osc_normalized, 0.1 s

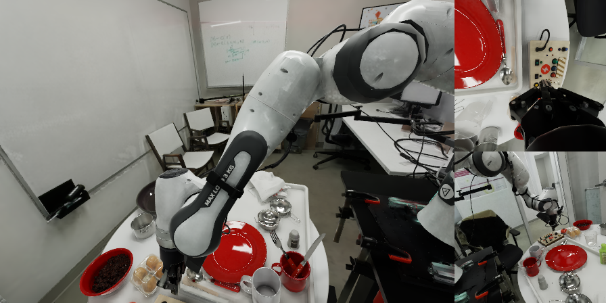R 685 246 117, 4 26 -97, 0 97 26, 0. Camera 424 463 669, 29 -85 -44, -95 -29 -8

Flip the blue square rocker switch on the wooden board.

[0.004, 0.002, -0.020, 0.000, 0.000, 0.000, 1.00]
